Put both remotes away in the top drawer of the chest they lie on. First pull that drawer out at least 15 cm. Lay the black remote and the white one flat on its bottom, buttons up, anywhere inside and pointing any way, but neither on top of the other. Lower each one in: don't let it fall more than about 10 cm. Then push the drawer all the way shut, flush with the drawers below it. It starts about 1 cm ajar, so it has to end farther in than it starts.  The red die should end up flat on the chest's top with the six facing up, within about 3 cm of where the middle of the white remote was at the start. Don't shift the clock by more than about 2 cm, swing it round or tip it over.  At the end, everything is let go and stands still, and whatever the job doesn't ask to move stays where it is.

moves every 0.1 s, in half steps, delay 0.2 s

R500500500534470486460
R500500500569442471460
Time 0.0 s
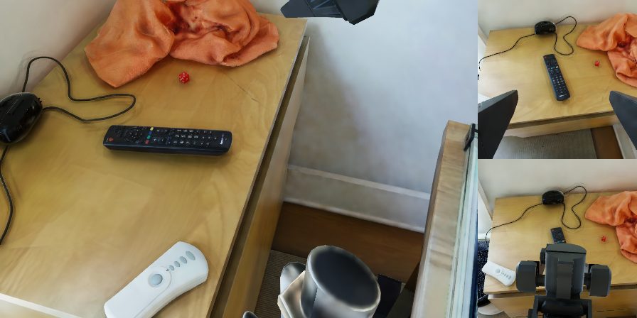C547 R516553356430566528540503592087

R500500500588426465460
R500500500587426464460
R500500500551456480472
R500498500517486493484
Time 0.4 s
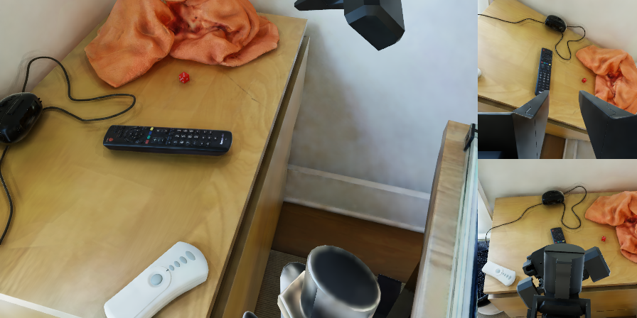C547 R516554355431566529498458591022

hold
hold
hold
hold
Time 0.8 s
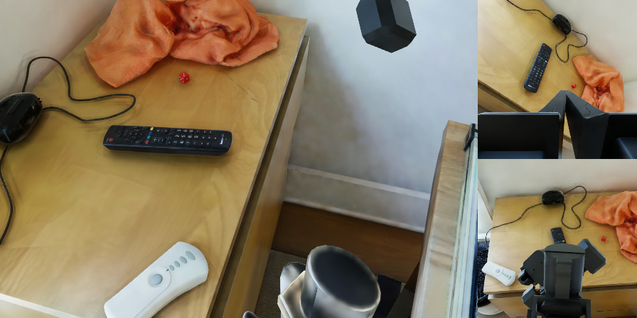C547 R516554354431567529483447583000

R495506502501498498500
R481528506505492494500
R467558512510486489500
R456590515515480485500
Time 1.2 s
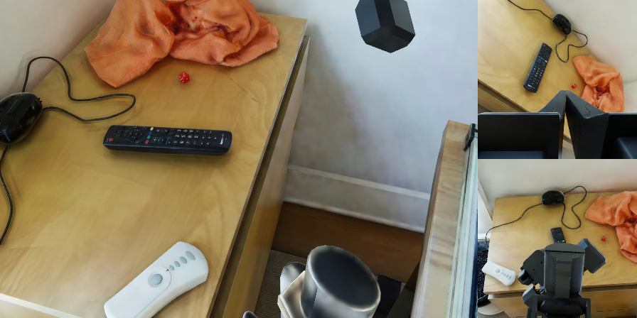C547 R515555355432567529482446582000

R451618512517474480500
R454640510521470477500
R463654506524466476500
R476662499524464476500
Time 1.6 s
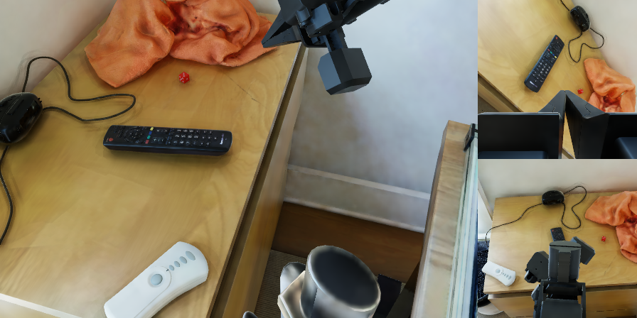C547 R507575357435572526463442572000

R493662492522464475500
R508656484522464475500
R522642480520464479500
R529624479516468482500
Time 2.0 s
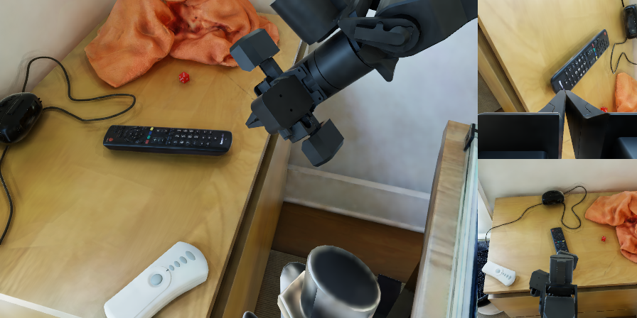C547 R505608356442579521437441551000

R533598481513472484500
R528570485510480489500
R517540489505486494500
R507516495502494496500
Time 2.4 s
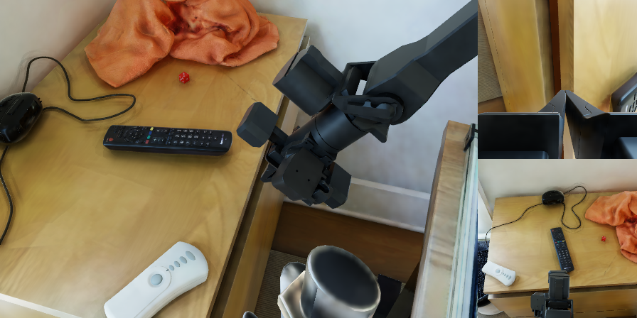C547 R512630352448584517422445529000

hold
hold
hold
hold
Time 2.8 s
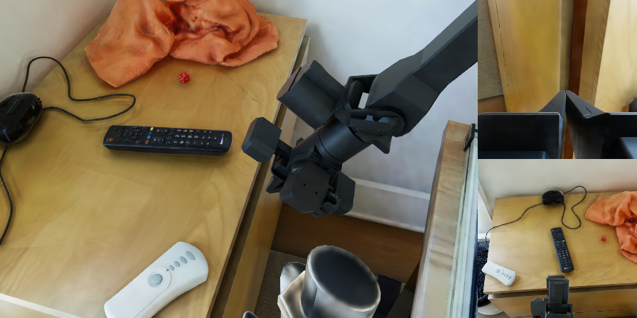C547 R513634351449585516419447525000

R493506501503500511500
R486512504505500521500
R484516505506500523500
R484514505506500523500
R486514504506500519500
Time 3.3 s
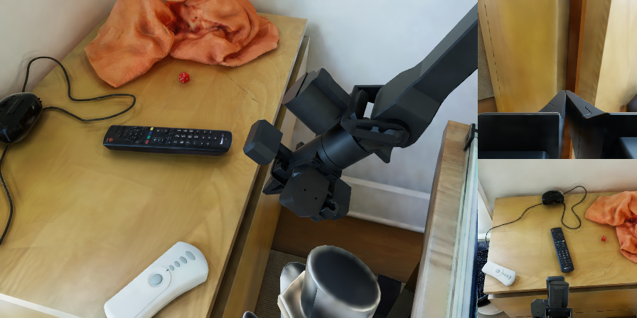C547 R511635351442579518424439523000

R487514502503500515500
R487514502502500510500
R489514503
R492512503
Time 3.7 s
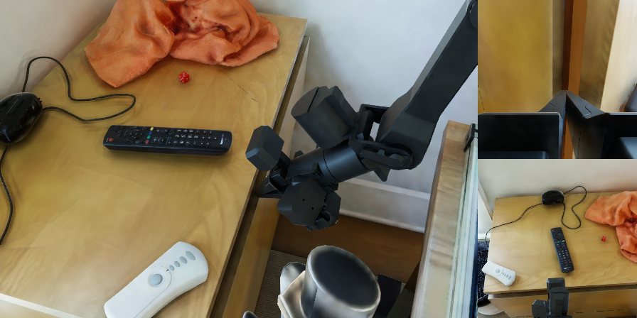C547 R509638352433571521432429521000

R496510500
R503512499
R508514497
R513514498499500497500
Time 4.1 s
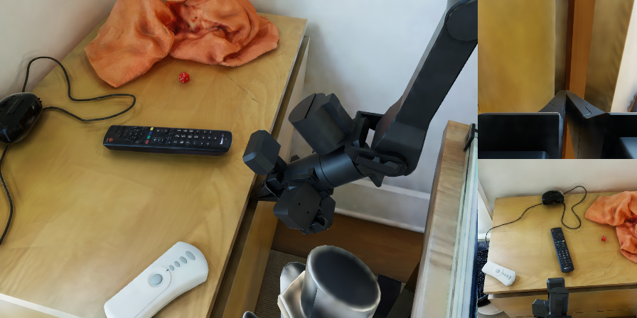C547 R507641352431570521434428521000

R514514496
R522514493498500487500
R529514493494502481500
R531512489493500478500
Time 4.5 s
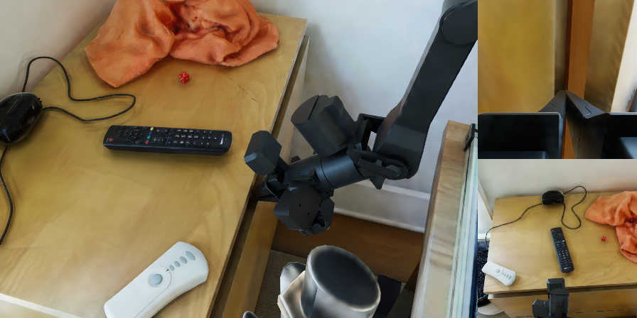C547 R507641352430568521435427521000

R532512490493500478500
R534512491493500478500
R534512491493500478500
R532510490495500479500
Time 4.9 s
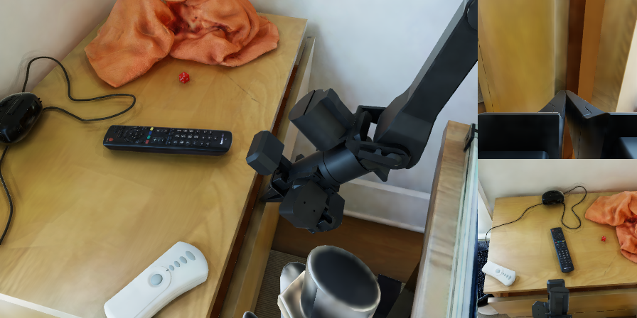C547 R511640351438576519427435523000

R532512490493500478500
R527490492492500476500
R522468493492500473500
R504478497493500478500
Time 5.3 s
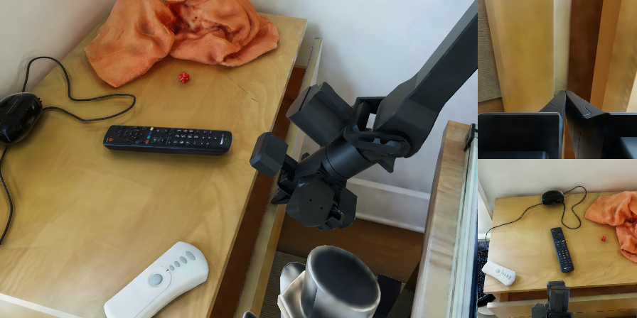C547 R516640350448584516420446525000

R479490505498500490500
R471500507498500495500
R473500508499500493500
R474502507499500493500
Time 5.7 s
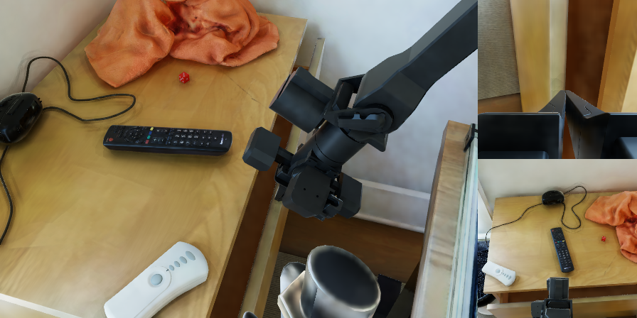C547 R516638350461591512413459527000

R473502508499500493500
R482512504
R490518502
R497526501499500497500
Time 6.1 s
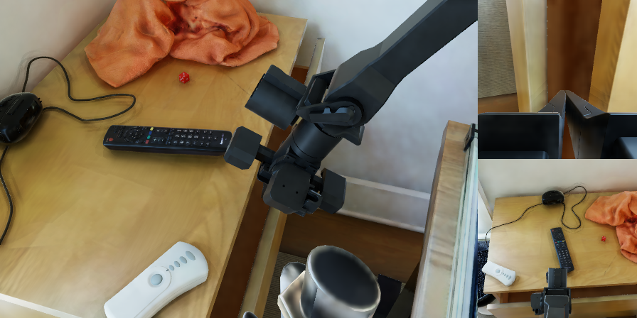C547 R511638351465593512411463527000

R499526502
R510516498498500495500
R522508493498500495500
R529502493498500495500
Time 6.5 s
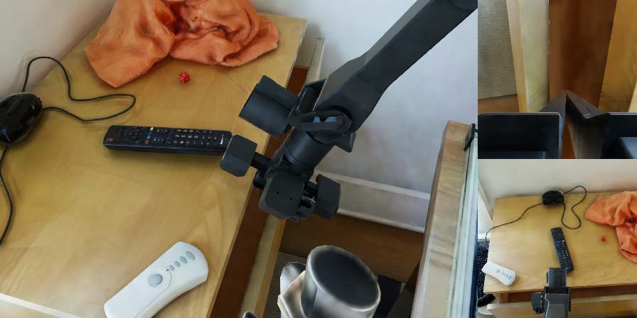C547 R511643351467594511410465527000

R526502493498500495500
R526504493497500492500
R531504492497500492500
R535504489497500492500
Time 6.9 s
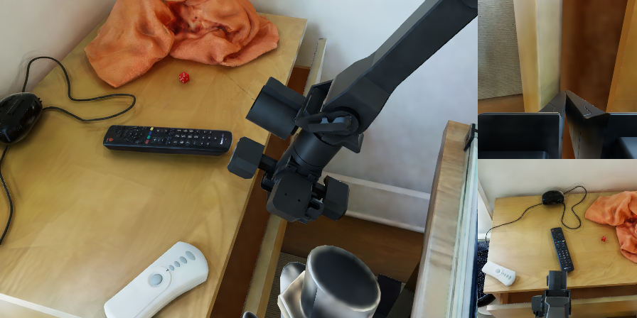C547 R514643350469594510410467528000

R529504493498500495500
R526504493498500495500
R531504492499500493500
R534504491497500492500
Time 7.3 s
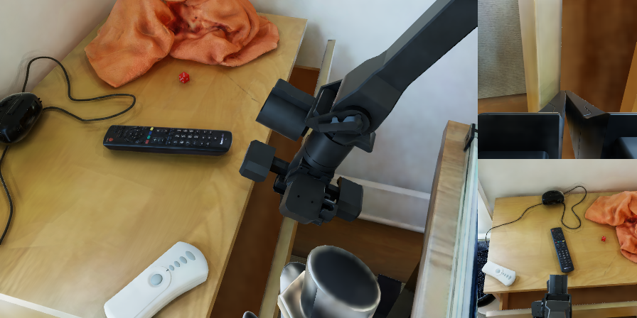C547 R520643349472596509409471528000

R527502492498500495500
R529504493498500495500
R531504489497500492500
R534504491497500492500
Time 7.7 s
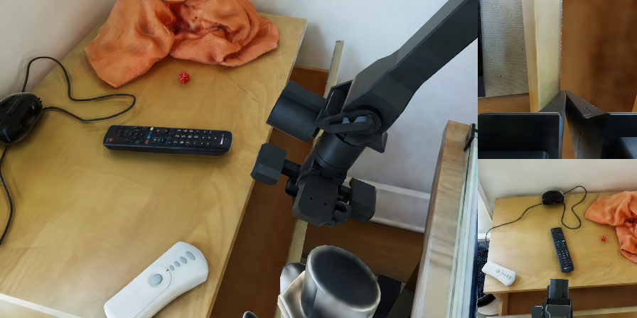C547 R525643347476597508408474529000

R527504492499500493500
R529504493498500495500
R530502491498500495500
R535504489497500492500
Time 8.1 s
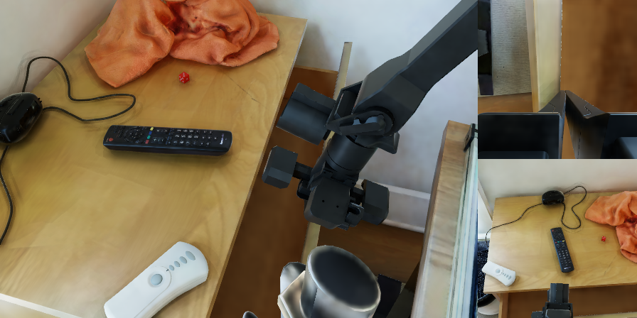C547 R530643346479598507407478529000

R527504492497500492500
R526502493498500495500
R531502492498500495500
R537504490497500492500
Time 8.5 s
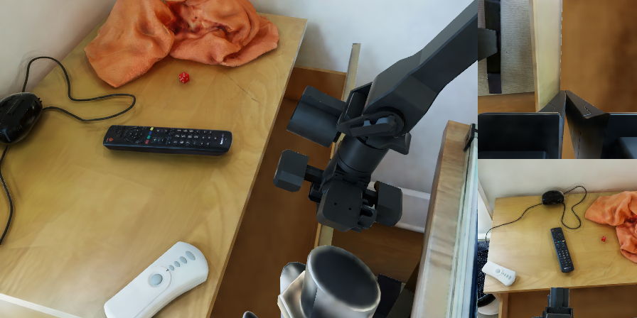C547 R534643344483598506406481529000

R527504492497500492500
R527502492499500493500
R531502492499500493500
R534504491497500492500
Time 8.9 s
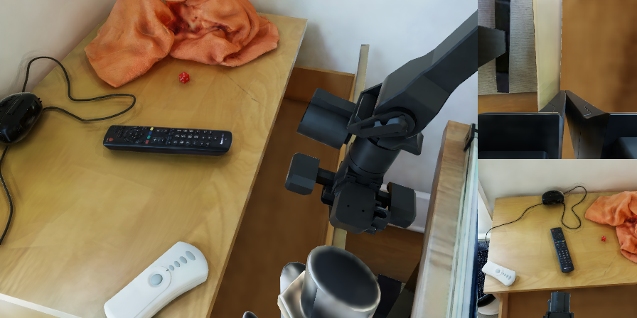C547 R539643343486599505406485529000

R527504492497500494500
R523502494
R523502494
R524502492500500496500
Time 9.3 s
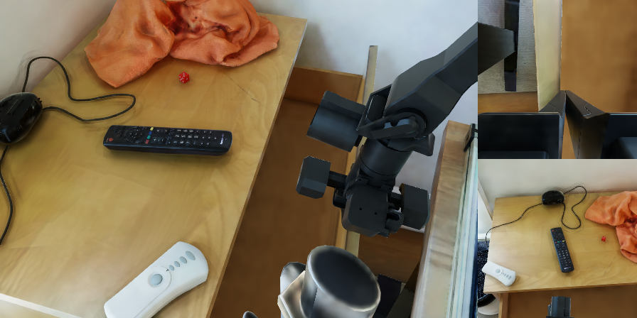C547 R544643342489599504405489529000

R524502492
R515502497
R508502497
R496478500
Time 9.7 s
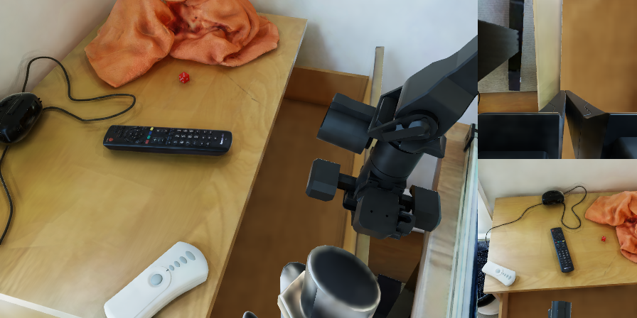C547 R548643341491599504405490529000

R487456502
R482444504
R481444506501500503500
R462442491495510502540
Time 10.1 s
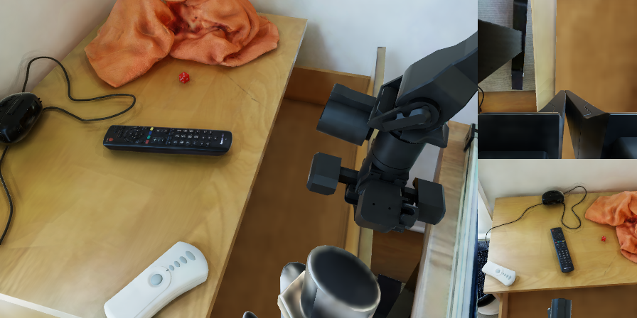C547 R547638341492600503405492529000

R448442475488522501540
R438442467487526500540
R438442467485528499540
R463466480492516498538
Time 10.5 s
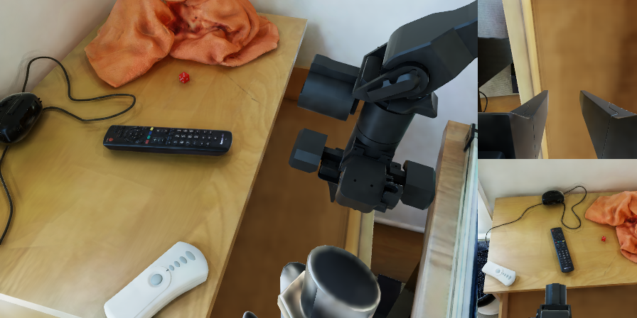C547 R539626339492600501408492538039

R488488493498504499527
R501504498498500499505
R500500500
hold
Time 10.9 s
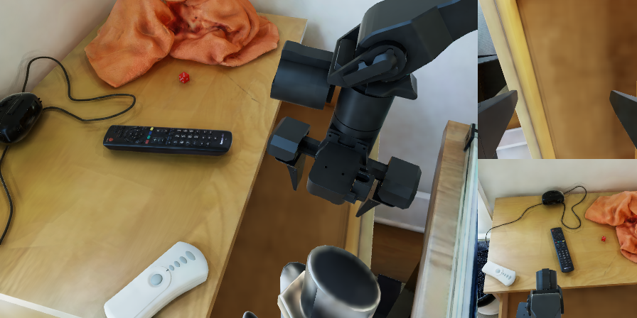C547 R532620335492600497412495547088

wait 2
R498500499
R483494498
R464488495498504499500
R444482491497508501500
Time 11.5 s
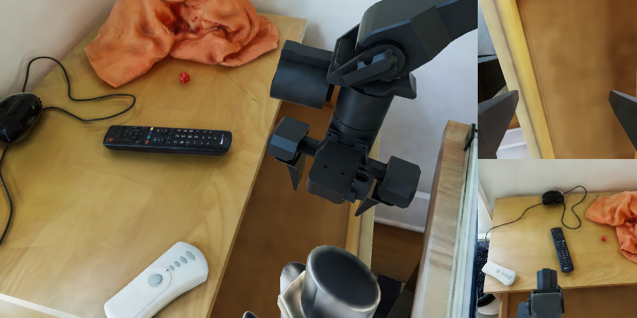C547 R531620335492600496412495547086

R430478488497510501500
R420478481495510502500
R412478474493512501500
R408480468493514501500
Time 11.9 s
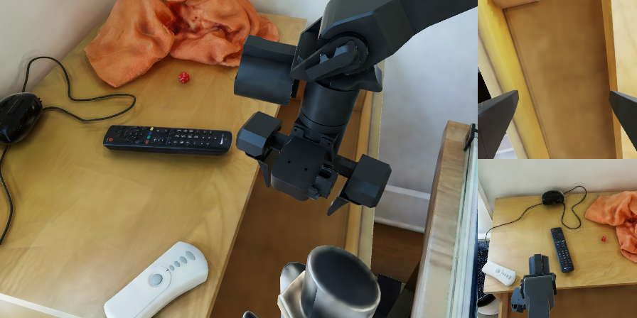C547 R520617334492600496414495551086

R407482462494514499500
R408486456494514499500
R413492450494512499500
R421498447494512499500
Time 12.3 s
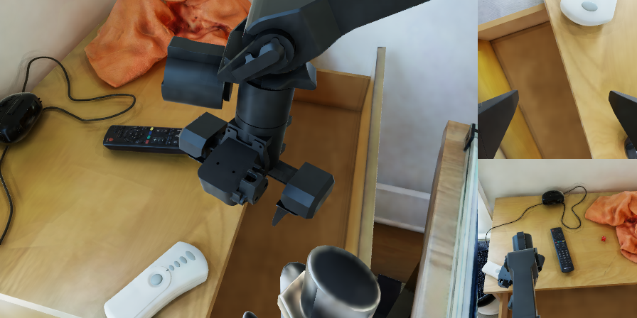C547 R501614327492599493419498559086

R428500449494512499500
R438502450494512499500
R451504452494510499500
R462506460494508499500
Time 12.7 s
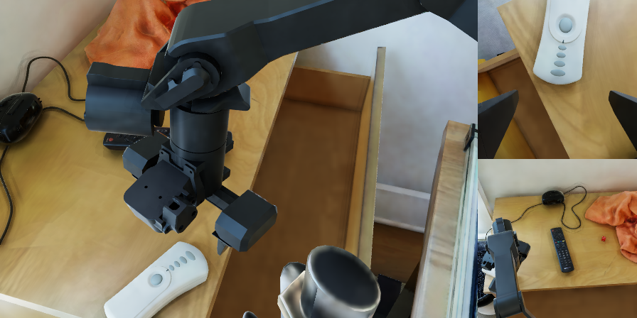C547 R485614317492599490425500566086

R473506470496506498500
R484504483
R493500492
hold
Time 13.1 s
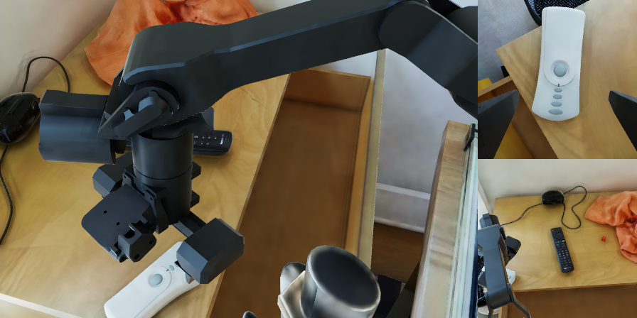C547 R478616310492599488428503569086

hold
hold
hold
hold
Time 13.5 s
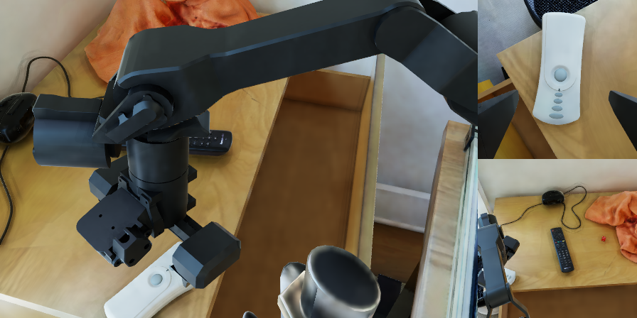C547 R477616310492599488428503570086

hold
R499510497500504500500
R497518492500506500500
R497524492500506500500
R497524489
R497526492500502500500
R497526494
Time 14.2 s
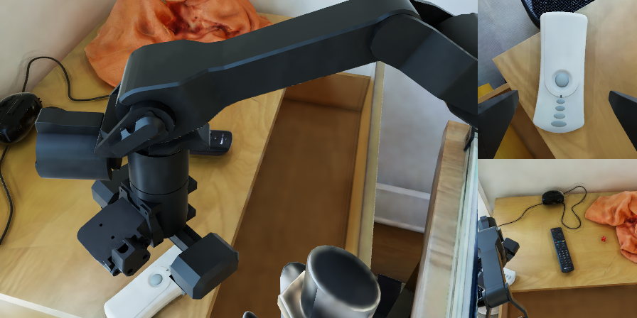C547 R477619308492599488430503572086

R496524495
R497522496
R499520497
R498518499
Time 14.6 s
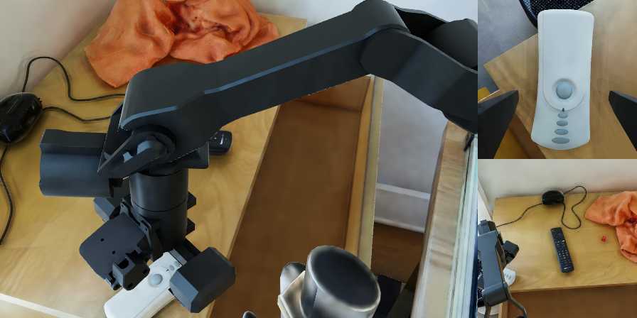C547 R476624308492599488431503572086

R498510499
R501504498
R502502501500502500460
R500502500500502500460
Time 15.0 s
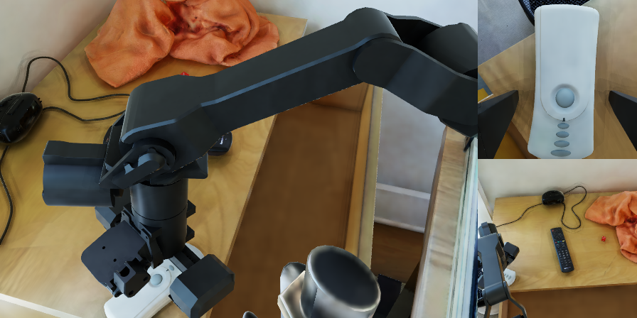C547 R476627307492599488431503572086

R498500499500500500460
R500498500500500500482
R500500500500500500485
R500502500500500500485
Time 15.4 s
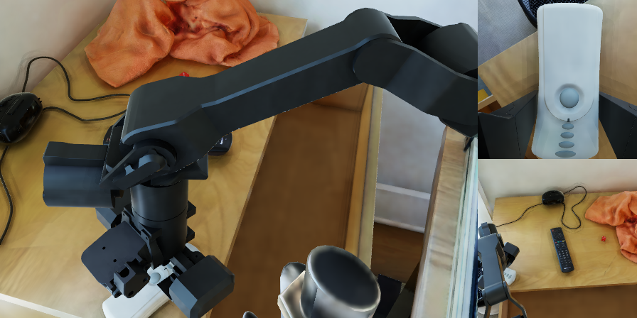C547 R476627307492599489432503573048

R500498500500500500485
R500486500
R502472501
R502466501
R502464501
R528458503500510500490
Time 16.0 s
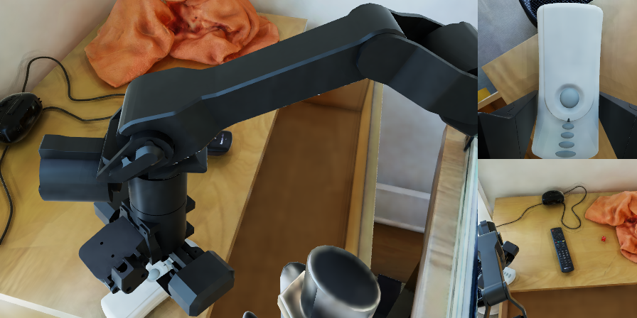C547 R476624307492599489432503573048

R553454507500522500490
R540472505500516500490
R512492502
hold
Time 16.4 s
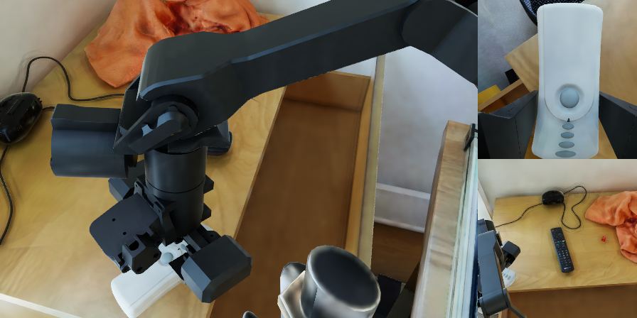C547 R482615308491599490438503579048

hold
hold
R504500502500502500490
R512500511498512499490
R525500526498522499490
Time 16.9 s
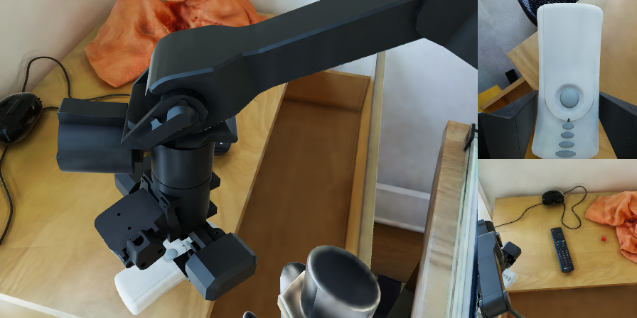C547 R483615308491599490439502579048

R537500537501532498490
R549502544501540498490
R562506550501548498490
R572510551498552499490
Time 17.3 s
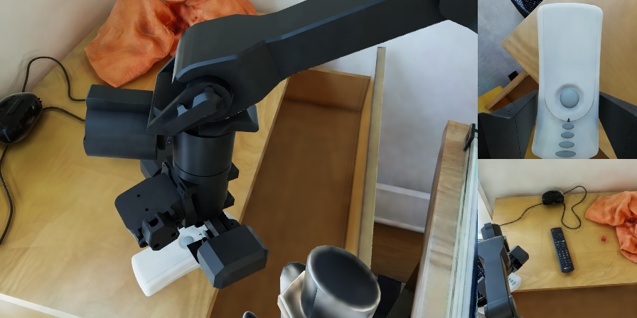C547 R488615313490599491452503588048

R580512551500554500490
R585518549500554500490
R588520544500552500490
R585522536500548500490
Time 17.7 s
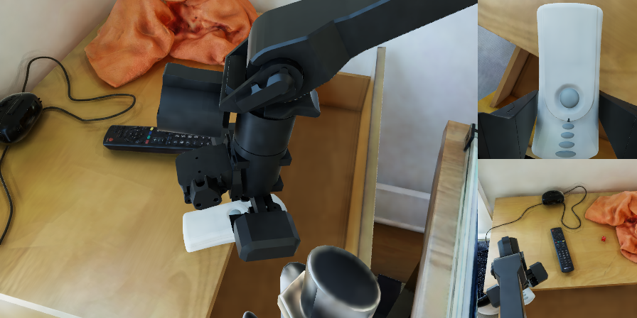C547 R502616324488599497487502599048

R576522531499544502490
R564520524499538502490
R550516517499528502490
R531510510500518500490
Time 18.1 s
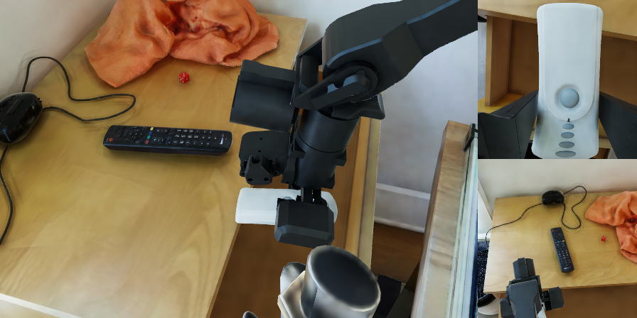C547 R518619331487599502519501598048

R513506505500506500490
R502502501
hold
hold
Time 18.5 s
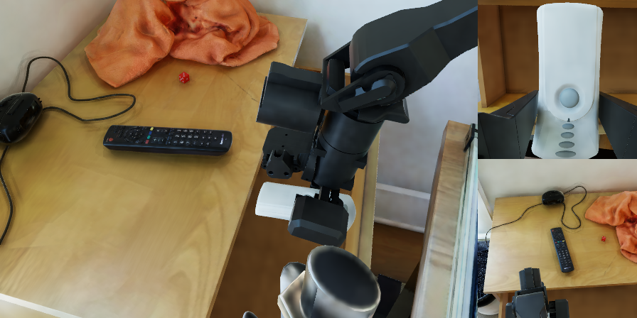C547 R523621333487599503529501596048

hold
R500510500
R500522500
R500528500
R500528500
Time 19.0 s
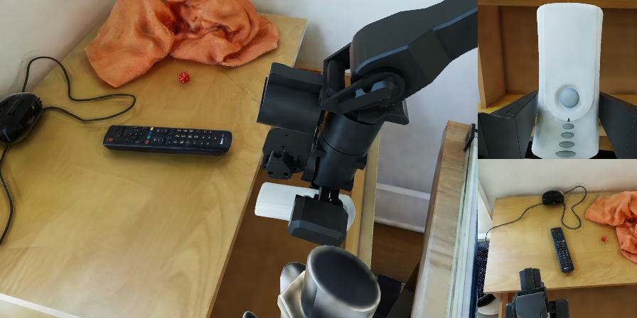C547 R523622333486599503529501596048

R503530499
R503530499
R500530500
R497528501
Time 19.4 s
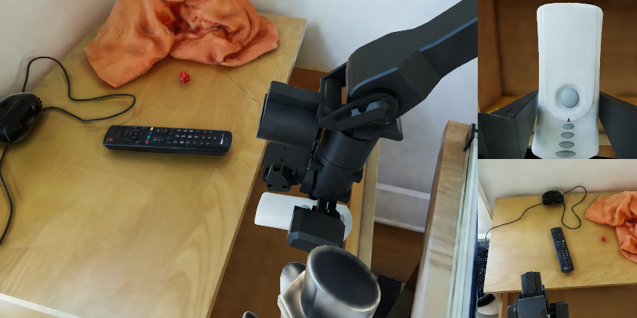C547 R524628333486599503529501596048

R497528501
R498528499
R497528501
R497530501
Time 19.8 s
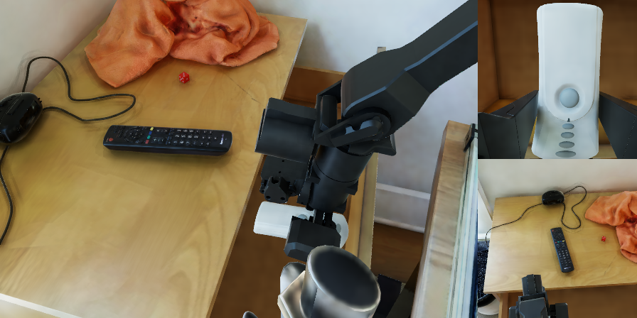C547 R523633333486599503529501596048

R497530501501500503490
R499530502
R500528500501500503490
R500528500501500503490
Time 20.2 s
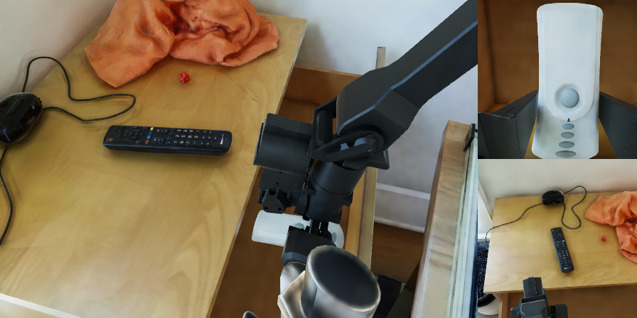C547 R523639333485599503529501596048

R500528500
R500530500
R500530500
R500528500
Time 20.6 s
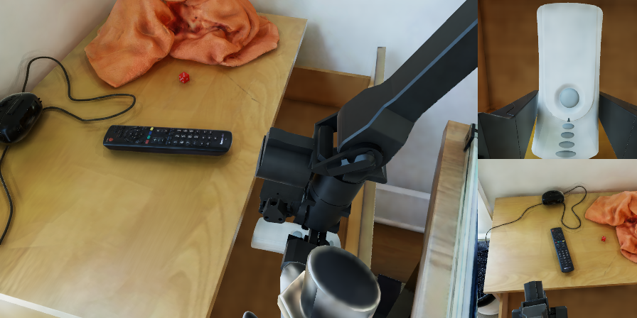C547 R522645333484599504529501596048

R503528499
R503530499
R502530501
R500528500
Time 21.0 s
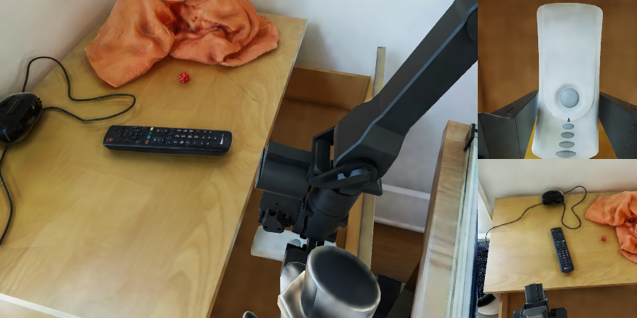C547 R523650333484599504529501596048

R500528500
R502528501
R502530501
R500528500
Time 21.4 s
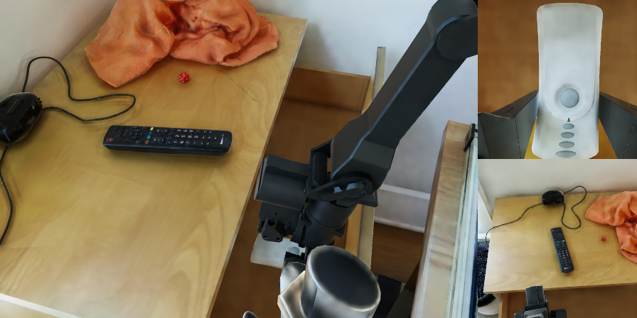C547 R522656333484599504529501596048

R500528500
R500528500
R500528500
R500528500
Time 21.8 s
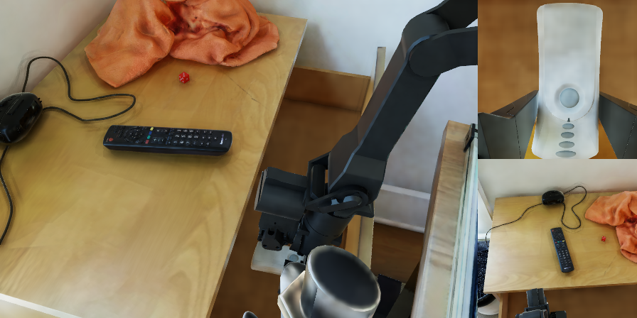C547 R523661333484599504529501596048

R500530500
R500530500
R500528500
R503528499
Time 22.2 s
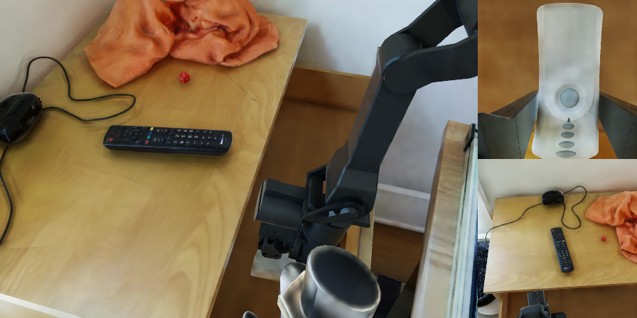C547 R523667333484599504529501596048

R503528499499500497490
R503528499498500495490
R500524500499500493490
R498522499498500495490
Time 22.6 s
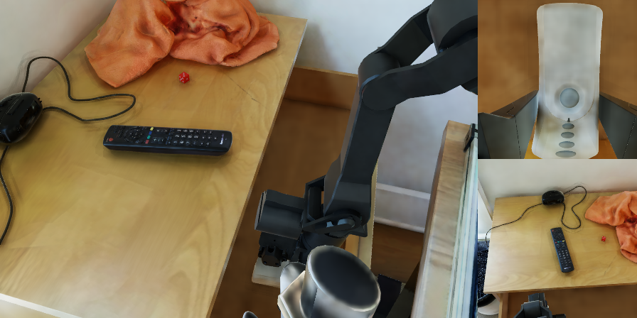C547 R523673333485599503529501596048

R497520501498500495490
R497518501
R497510501
R500504500
